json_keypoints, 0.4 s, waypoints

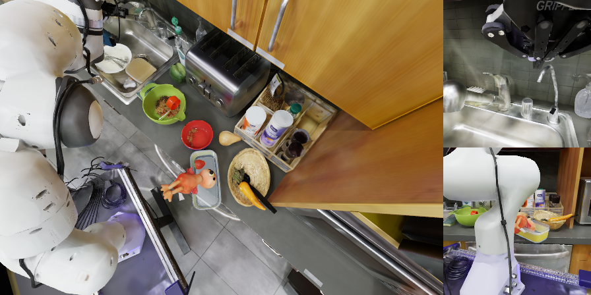R 458 719 258, 66 43 -62, 55 -83 1, 0. Camera 365 -107 806, 17 23 -96, 83 -56 1
{"arm": {"points": [379.3, 667.2, 331.7, 452.9, 727.0, 257.4, 463.9, 710.4, 257.7]}}

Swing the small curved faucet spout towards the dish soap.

{"arm": {"points": [451.6, 706.6, 289.2, 523.8, 767.4, 214.5, 535.2, 750.5, 214.4]}}
